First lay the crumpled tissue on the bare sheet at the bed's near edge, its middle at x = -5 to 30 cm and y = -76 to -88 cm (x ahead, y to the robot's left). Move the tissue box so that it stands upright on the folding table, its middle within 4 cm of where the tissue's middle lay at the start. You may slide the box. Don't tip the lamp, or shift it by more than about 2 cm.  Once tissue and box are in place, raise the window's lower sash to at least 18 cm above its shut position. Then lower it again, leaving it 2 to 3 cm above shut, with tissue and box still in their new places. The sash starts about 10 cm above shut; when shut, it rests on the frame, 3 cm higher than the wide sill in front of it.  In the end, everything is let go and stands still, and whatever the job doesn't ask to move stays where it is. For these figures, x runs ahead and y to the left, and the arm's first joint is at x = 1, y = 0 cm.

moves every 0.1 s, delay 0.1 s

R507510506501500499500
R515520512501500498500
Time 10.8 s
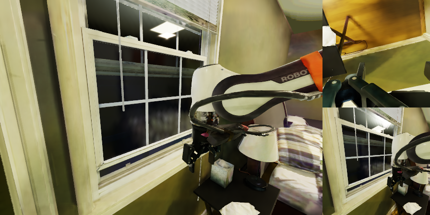C512 R538578348503600502410504456083e636485285

R523530519502499496500
R528536525503499496500
R529538527503499496500
R522527520502498497500
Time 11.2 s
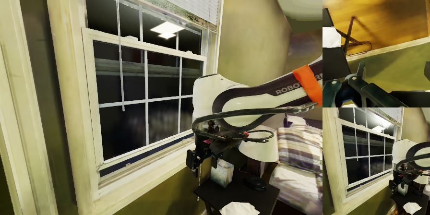C512 R544586352507600503410508457083e635485286

R522526520502498497500
R522527521503498497500
R526532524503498497500
R521525519503498497500
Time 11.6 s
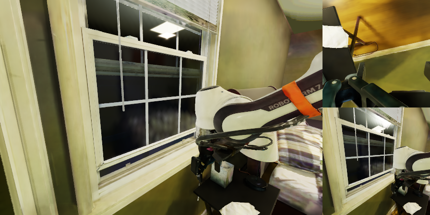C512 R550594357510599505411511457083e634485288

R522527519502498497500
R523528521503498497500
R526532524503497497500
R521525519502498497500
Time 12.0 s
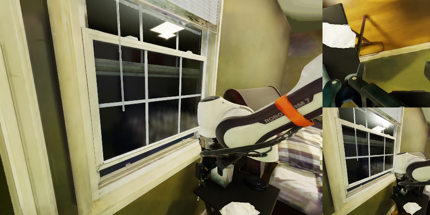C512 R556603362514599507411515457083e632485291

R522526519502498497500
R522528521502498497500
R526532524503498496500
R521525519502498497500
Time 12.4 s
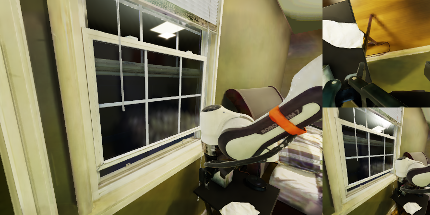C512 R562611367517598508412519456083e630486295

R521527519502499497500
R521528520503499497500
R525532522503499497500
R520526517503500498500
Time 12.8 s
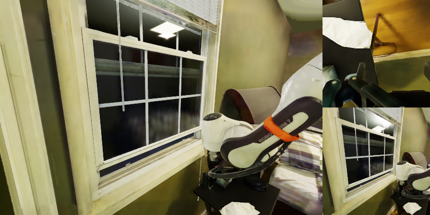C512 R569619372521597510414523454083e627487300

R520527517502500498500
R519525517503500498500
R519525518503500497500
R518523516503501498500
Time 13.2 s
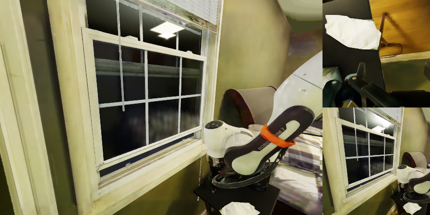C512 R574627377524596511415526454083e625488306

R514519513
R511515511502501499500
R510512510
R508510510
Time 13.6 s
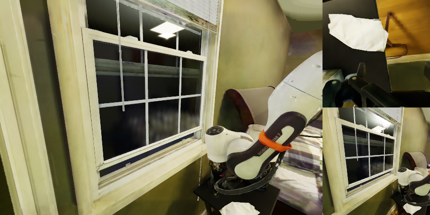C512 R579633380526596512416528454083e623490311

R507509510502500499500
R507508509
R506507509
R506507510
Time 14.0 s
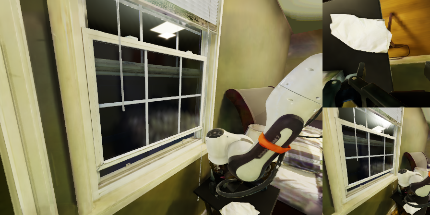C512 R581635381527595513416530454083e622490313

R505505509
R503504508
R502502507
R501501507
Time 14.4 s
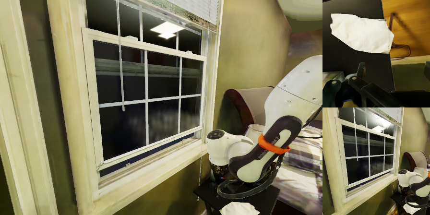C512 R582637382527595513416530454083e622491315

R500500507
R501500507
R500500506
R500500504
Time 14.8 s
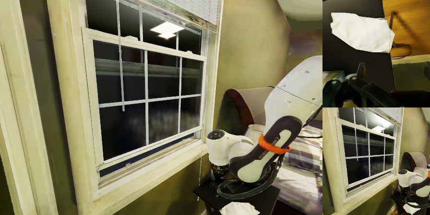C512 R582637383527595513416530455083e622491315

R500500502
hold
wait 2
R500507499502500496500
R500515497504500492500
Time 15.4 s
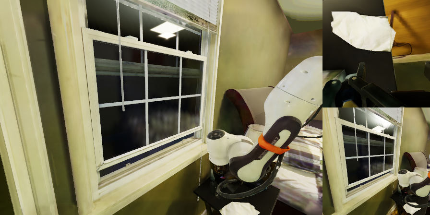C512 R582637384527595514416530455083e622491316

R499527494507500487491
R498536490509500482491
R498541490510500479489
R497543492511500478495
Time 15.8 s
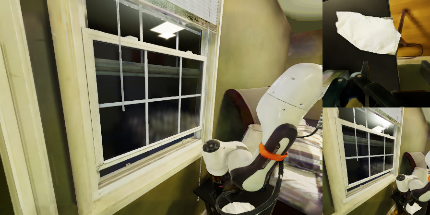C512 R583644382537590522421543457073e616495320

R498543495511500477491
R498540497511500478495
R498531500509501483500
R498526501508501486495
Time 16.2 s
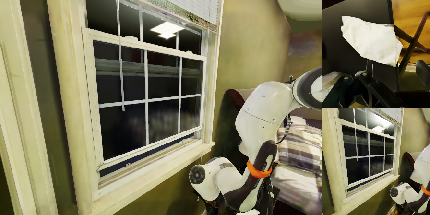C512 R583657379555578530432562462063e603505328

R499520502507500487495
R500516501506500488500
R500513500506500489500
R500510499505500490500
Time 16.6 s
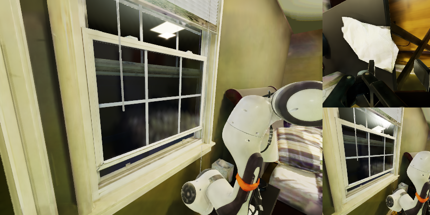C512 R582664378563570534439572466058e594514331

R500507499504500491500
R500506500504499492500
R501505499504499492500
R501505499504500492500
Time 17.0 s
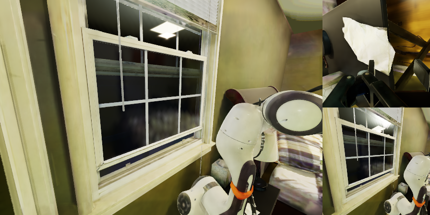C512 R582668378567565537443576469058e589519332

R501503498503500493500
R500500499502500495500
R501498499502500496500
R501495499502500497500
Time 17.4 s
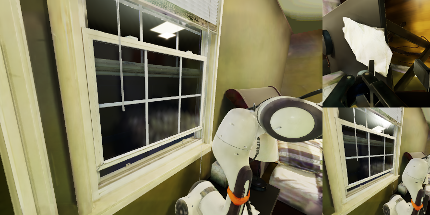C512 R582670378569561538446579470058e586523332

R502494499501500497500
R502494499501500497500
R501495498
R501496498
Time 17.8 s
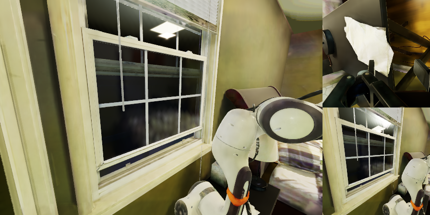C512 R582670378570560539448580471058e585523332

R501498497
R501499498
R501499498
R501500498
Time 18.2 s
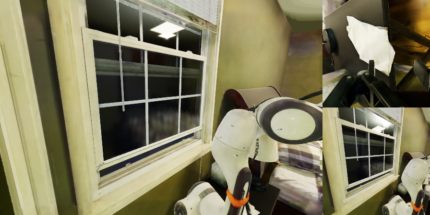C512 R582669378571559540449581471058e585523331

hold
hold
hold
hold
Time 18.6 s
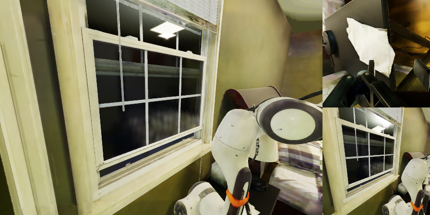C512 R582669378571559539448581472058e585523331

hold
R509507505
R518514510
R525520514499499500494
R527525515499498501494
R526525514499498501493
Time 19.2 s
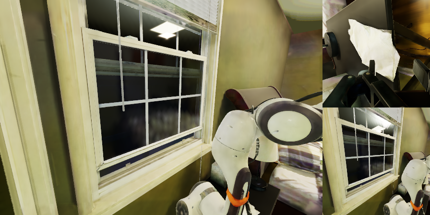C512 R587671380572558538449582473054e585525333

R524523512499498502500
R515517508500498503500
R508512504500498503500
R503508501500498503500
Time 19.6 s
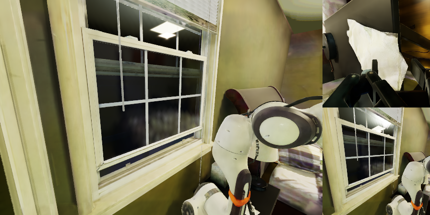C512 R593675384573557538450582472049e585528335

R501507500500498503500
R500506499500498503500
R500506499500498503500
R502506499500499503500
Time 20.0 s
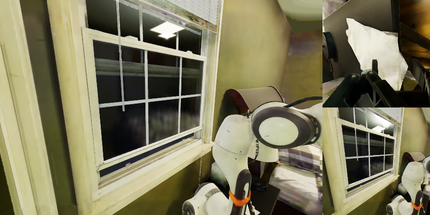C512 R593676384572557538450582471049e585528336

R503504498
R502502499
R500501499500500501460
R499499499500500500460
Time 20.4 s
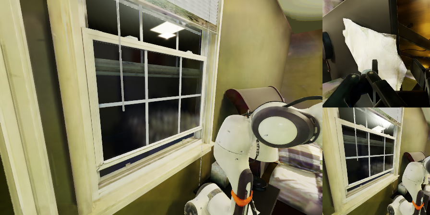C512 R594677384571559539449581471048e585528336

R499499499500500500460
R499499499500500500464
R500498500501500500474
R500498500501500500483
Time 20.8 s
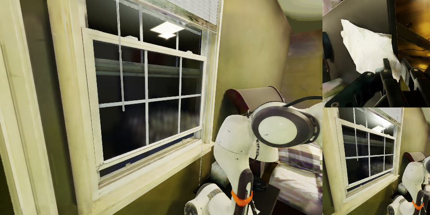C512 R593678384571559539448581471017e586528336

R501500500500500500484
R501500500500500499485
R501501500500500499485
hold
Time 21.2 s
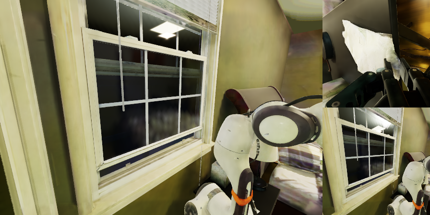C512 R593677384571559539448581472014e586527336

R500502500
R500502500
R500502500
R500490499
R499478499
R501458499499500501490
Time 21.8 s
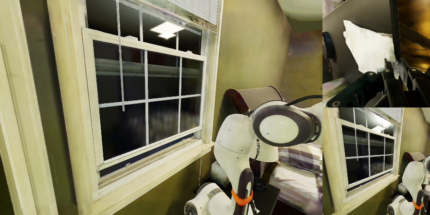C512 R594676384571559539449581472012e586526336

R503441499498500502489
R510428499494500507491
R518421498491500511491
R525420497489501515491
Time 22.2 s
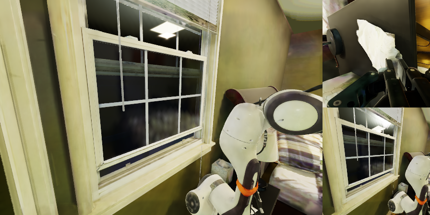C512 R593664386568561540446579471009e593516332

R529421496488501517491
R527432494489501515491
R522443492491500513491
R513463490493499509491
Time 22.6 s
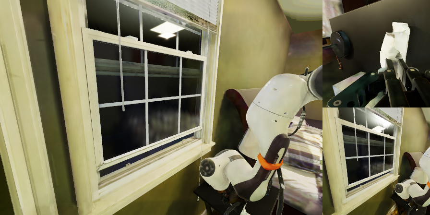C512 R601644388559574533435567465009e611498323

R506479490495499505491
R502491491496500503491
R499496494497500502491
R499498496497500501491
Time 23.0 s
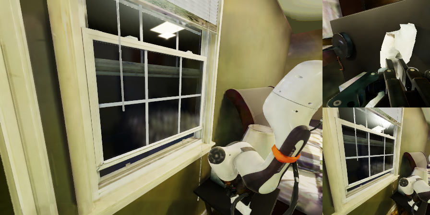C512 R603637386555578531432563463009e619492316

R498497498
R499496499
R499496500
R499497501
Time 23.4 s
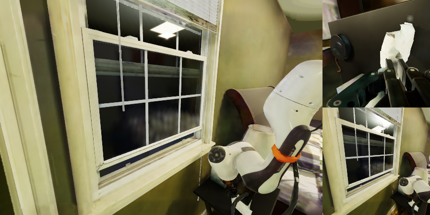C512 R603637385554579530431562462009e620492315

R499498500
hold
hold
hold
